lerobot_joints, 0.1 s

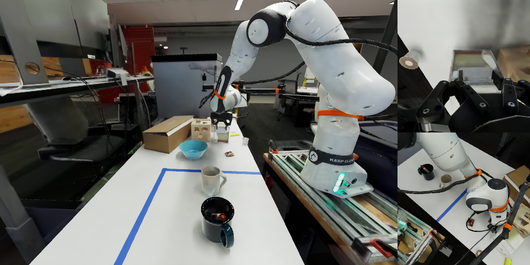R joints -22 36 -36 -123 12 164 45, 283 -558 120, -11 -33 -94, 95 -30 0, 61. Camera 498 482 496, -5 -93 -36, -100 6 -1
{"j1.pos": -22.3, "j2.pos": 35.8, "j3.pos": -35.9, "j4.pos": -122.6, "j5.pos": 11.9, "j6.pos": 164.5, "j7.pos": 45.5, "grip.pos": 68}

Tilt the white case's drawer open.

{"j1.pos": -22.9, "j2.pos": 35.7, "j3.pos": -35.4, "j4.pos": -122.3, "j5.pos": 12.0, "j6.pos": 164.0, "j7.pos": 45.3, "grip.pos": 23}
